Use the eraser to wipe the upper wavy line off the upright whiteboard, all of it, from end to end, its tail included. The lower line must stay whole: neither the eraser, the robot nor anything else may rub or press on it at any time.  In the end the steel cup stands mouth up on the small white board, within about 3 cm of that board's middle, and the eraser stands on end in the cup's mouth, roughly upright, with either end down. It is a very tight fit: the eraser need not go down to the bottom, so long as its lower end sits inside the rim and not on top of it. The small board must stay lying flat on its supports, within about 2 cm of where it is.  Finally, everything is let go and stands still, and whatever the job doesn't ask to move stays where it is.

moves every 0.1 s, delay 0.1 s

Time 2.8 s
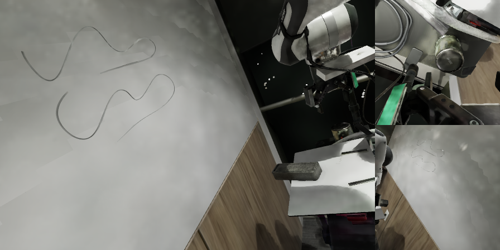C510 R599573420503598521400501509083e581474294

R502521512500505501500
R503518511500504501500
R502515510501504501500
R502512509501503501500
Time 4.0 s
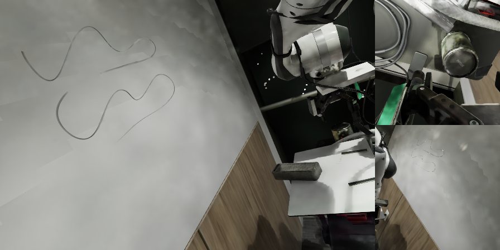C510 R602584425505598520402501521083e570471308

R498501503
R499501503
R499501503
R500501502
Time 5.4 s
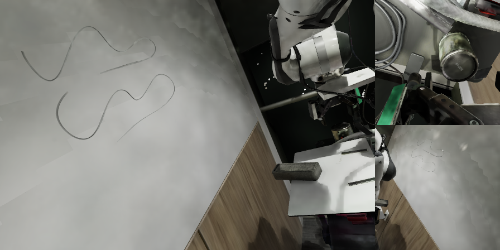C510 R602590425504598521402500520083e567472313

R501531503
R500524504
R500514504
R501507504e494504509
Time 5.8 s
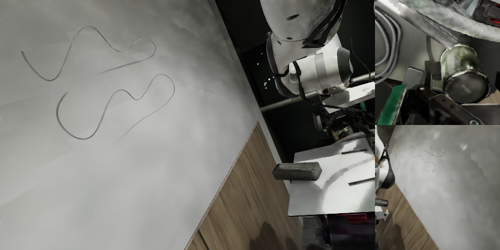C510 R602599425504598520402500521083e562474319

R502502504e497502505
R502501503
R501500502500500500460
R501500501500500500460
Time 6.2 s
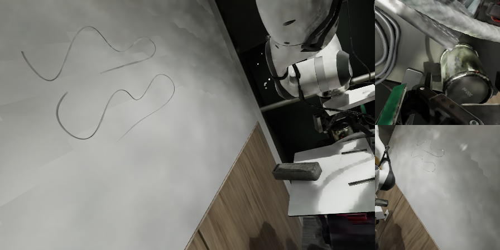C510 R602600426504598520402500521081e561475321

R500500501500500500460
R500500501500500500460
R500500501500500500460
R500500500500500500460
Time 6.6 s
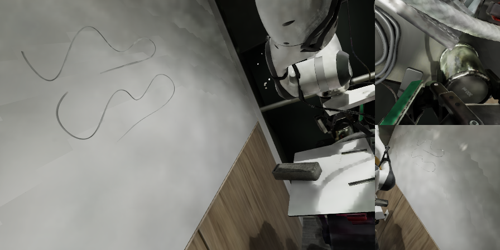C510 R602600426504598520402500521058e561475321

R500500500500500500460
R500500500500500500460
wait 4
R498477499495500501490
R497453498489499501490
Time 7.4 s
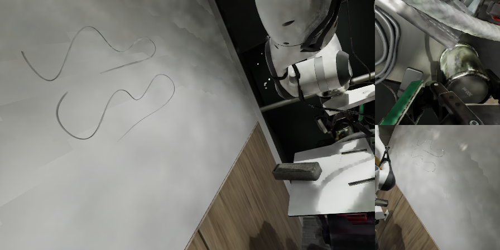C510 R602599426505598520402501520058e562473321

R491439495482500503490
R485437489477502506490
R481453483474503506490
R478467483472503505490
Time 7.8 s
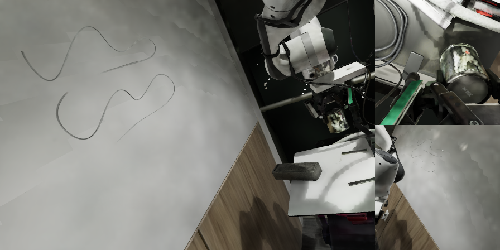C510 R600582427502600502401501517058e567465324

R477480484472503503490
R476488486471503503490
R476492488471503502490
R475495488470503502490
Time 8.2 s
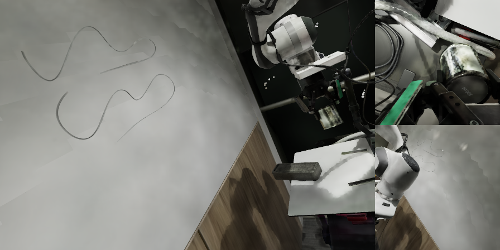C510 R594578423498598480401501516058e568459333

R474496488470502502490
R473495488470502502490
R473493488470502502490
R474492488470501501490
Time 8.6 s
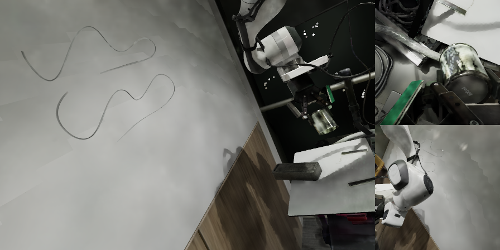C510 R585579421493587451401501516058e569457354

R475491488470501500490
R476490488470500499490
R477490488470500498490
R479491489470499498490e483545546
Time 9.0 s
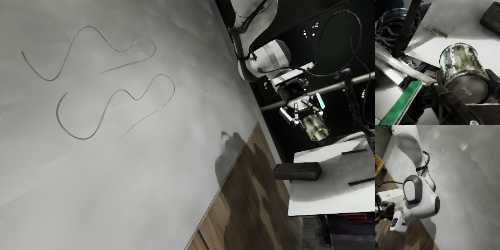C510 R576578417488570429401498516058e569461370

R482495490470499496490e477558542
R485500491470498495490
R485510490470497496490
R485515490470497496490e469594529
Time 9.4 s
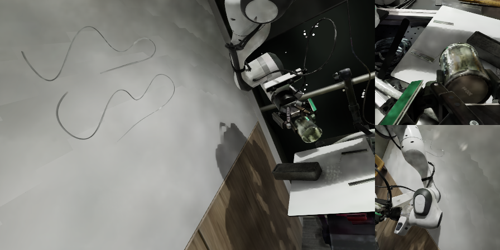C510 R569577414486548413401499515058e566473382

R491513493477497496490e471585517
R498515495482496495490
R502515495486495495490
R501509496488496496490e486558501
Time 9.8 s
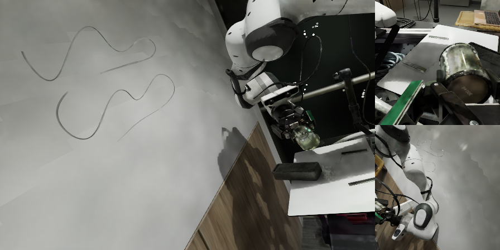C510 R565582412487530406401501514058e561490388

R501505498490498497490e489551500
R502503499491498496490
R503503498492498496490
R502502497492498496490e495540498
